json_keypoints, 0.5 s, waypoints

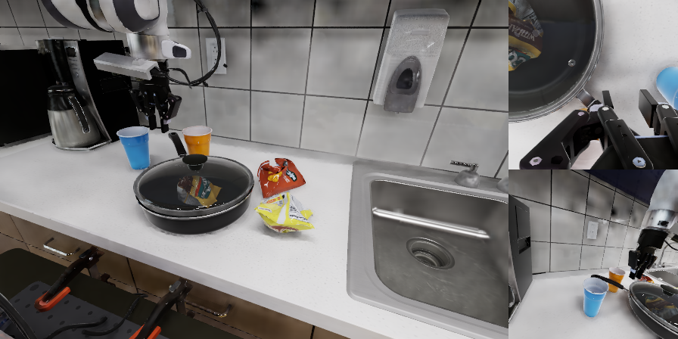R 513 132 164, 4 10 -99, 0 100 10, 33. Camera 3 -312 370, 84 29 -46, 34 -94 1
{"arm": {"points": [508.7, 120.7, 283.7, 512.9, 106.3, 161.8, 513.1, 158.6, 166.9]}}

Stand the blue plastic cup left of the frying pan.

{"arm": {"points": [559.3, 197.1, 270.5, 559.1, 194.0, 147.8, 559.9, 244.7, 157.4]}}
